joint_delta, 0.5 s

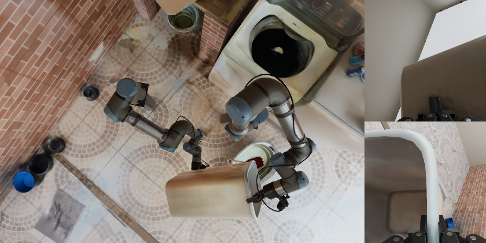R joints 139 -74 -132 -64 35 14, -487 -412 1012, -64 53 -56, -24 55 80, 14. L joints -202 -205 -40 -59 -39 5, -587 -157 464, -86 -7 51, 45 -58 68, 0. Camera -168 33 2199, 3 0 -100, 19 -98 0

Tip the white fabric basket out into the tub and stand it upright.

R146535546728850050486 L608510504532653541501
